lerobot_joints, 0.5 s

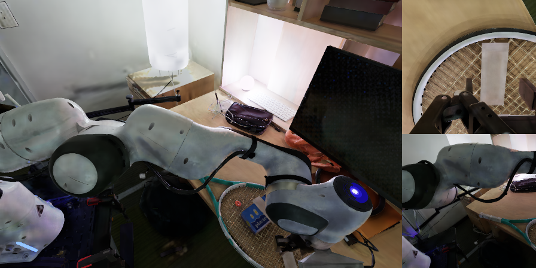R joints -5 72 -31 -48 33 114 -106, 742 -264 47, 0 1 -100, -97 25 1, 61. Camera 432 -379 715, 19 70 -69, 97 -26 0
{"j1.pos": -5.1, "j2.pos": 72.2, "j3.pos": -31.5, "j4.pos": -48.2, "j5.pos": 33.0, "j6.pos": 113.8, "j7.pos": -106.5, "grip.pos": 69}

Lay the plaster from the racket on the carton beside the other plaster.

{"j1.pos": -5.4, "j2.pos": 73.0, "j3.pos": -31.2, "j4.pos": -47.2, "j5.pos": 32.7, "j6.pos": 113.8, "j7.pos": -106.1, "grip.pos": 70}
